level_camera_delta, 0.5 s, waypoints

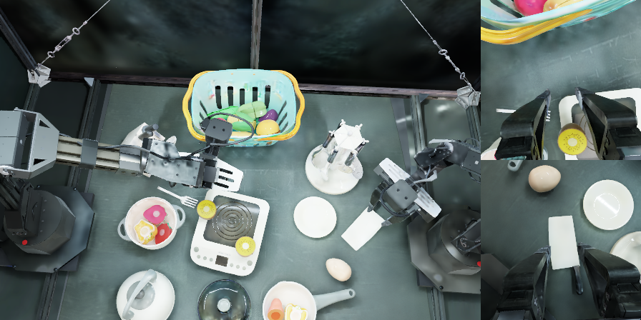R 307 934 290, -47 81 -34, -64 -6 77, 32. L -61 938 388, 11 92 38, 95 1 -31, 31. Camera 1020, 0 91 41, 100 0 0

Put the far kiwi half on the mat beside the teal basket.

R498499500499500500501 L496492474495516502530
